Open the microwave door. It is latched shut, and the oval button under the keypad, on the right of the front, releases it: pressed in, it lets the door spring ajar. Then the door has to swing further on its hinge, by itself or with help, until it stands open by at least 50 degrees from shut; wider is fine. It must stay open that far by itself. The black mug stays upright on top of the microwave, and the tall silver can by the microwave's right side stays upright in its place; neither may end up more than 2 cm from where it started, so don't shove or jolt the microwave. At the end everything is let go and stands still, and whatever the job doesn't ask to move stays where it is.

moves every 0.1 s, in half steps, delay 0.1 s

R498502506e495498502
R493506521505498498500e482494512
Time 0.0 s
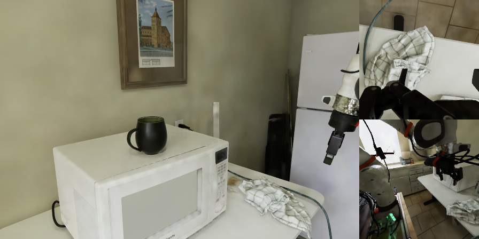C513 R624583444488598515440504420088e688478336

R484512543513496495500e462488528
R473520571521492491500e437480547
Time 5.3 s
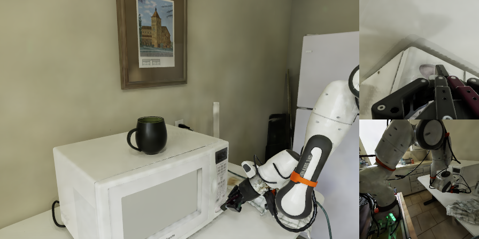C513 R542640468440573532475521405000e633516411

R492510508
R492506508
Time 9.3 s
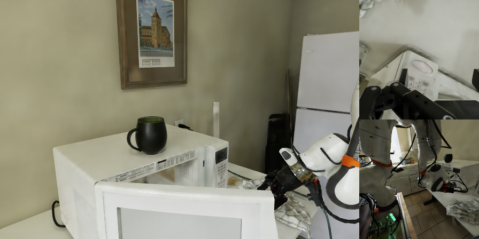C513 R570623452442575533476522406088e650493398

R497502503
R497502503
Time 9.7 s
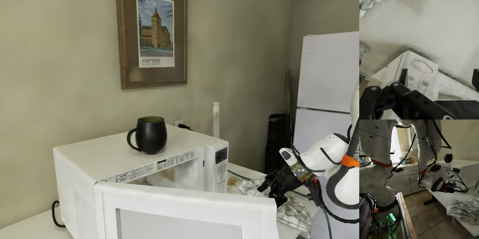C513 R570623452442575533476522406088e650493398

R497502503
R497502503
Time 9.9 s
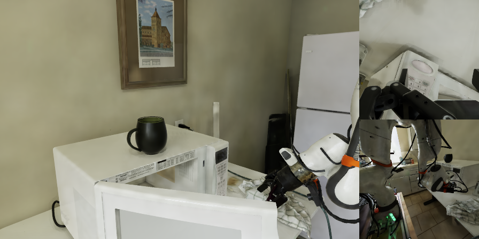C513 R570622452442575533476522406088e650493398

R497504503
R497504501
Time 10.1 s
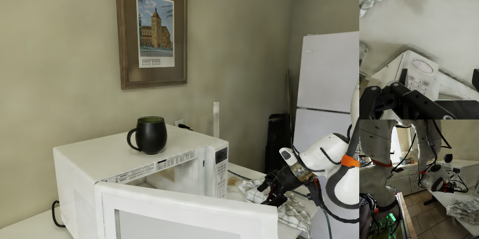C513 R570622452442574533476522406088e650493398

R497504501
hold
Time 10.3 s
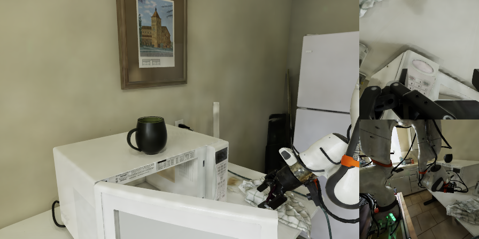C513 R570623452442574533476522406088e650493398

hold
hold
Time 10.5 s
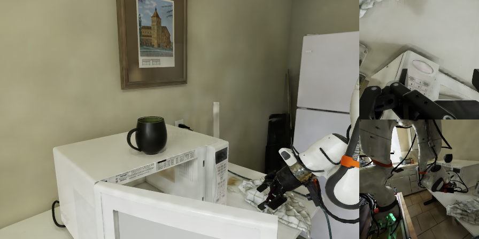C513 R570623453442574532475522406088e650493398

hold
hold
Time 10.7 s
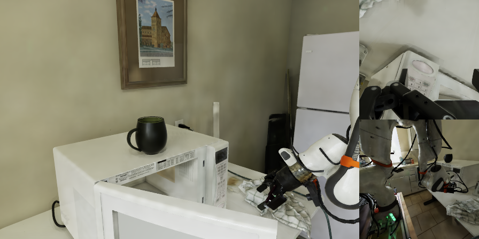C513 R570623453442574532475522406088e650493399

hold
hold
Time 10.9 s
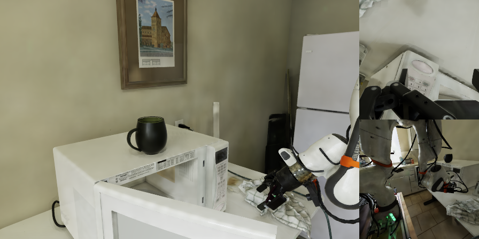C513 R569623452442574532476522406088e650493399

hold
hold
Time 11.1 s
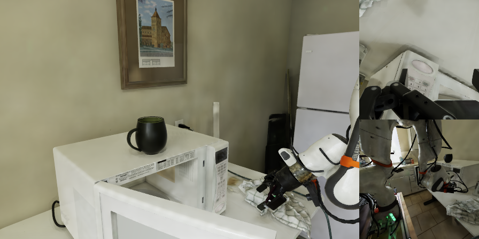C513 R569623452442574532476522406088e650493399

hold
hold
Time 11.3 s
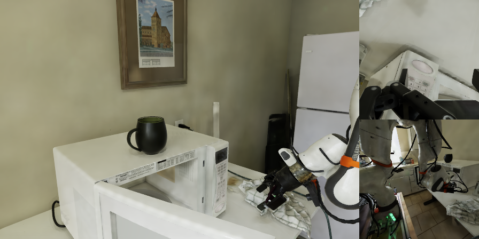C513 R569623452442574532476522406088e650493399

hold
hold
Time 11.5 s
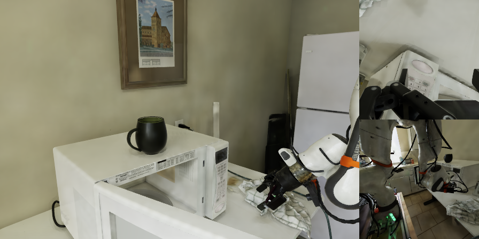C513 R569623452442574532476522406088e650493399

hold
hold
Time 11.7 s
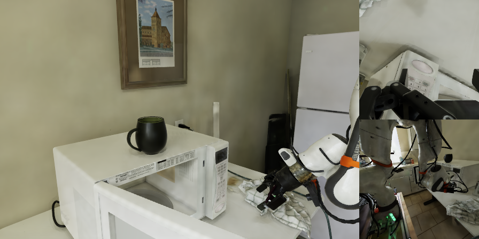C513 R569623452442574532476522406088e650493399

hold
hold
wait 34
done
